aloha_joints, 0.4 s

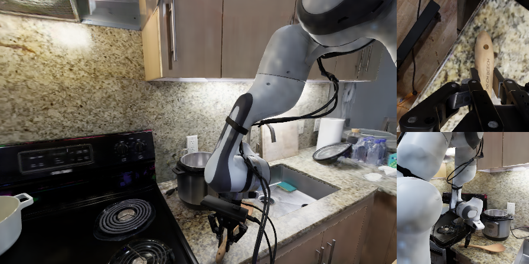R joints -1 28 17 -143 23 164 47, 402 146 34, -14 21 -97, 82 57 0, 22. Camera 4 423 537, 88 -42 -24, -43 -90 -1
[-0.022, 0.484, 0.294, -2.493, 0.403, 2.870, 0.819, 0.26]

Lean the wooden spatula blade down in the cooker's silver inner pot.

[0.018, 0.166, 0.157, -2.506, 0.108, 2.442, 0.906, 0.00]
